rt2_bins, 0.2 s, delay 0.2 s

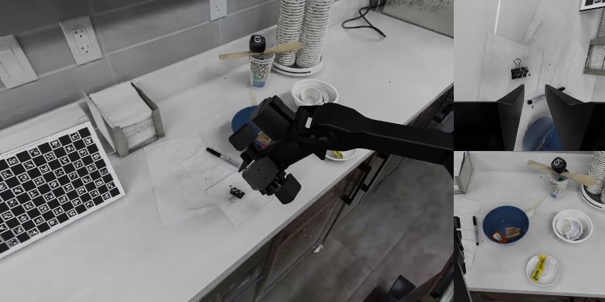R 498 276 83, 49 27 -83, 82 18 54, 28. Camera 210 570 605, 53 -43 -74, -62 -78 1

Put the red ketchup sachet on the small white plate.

0 143 95 130 121 124 120 189
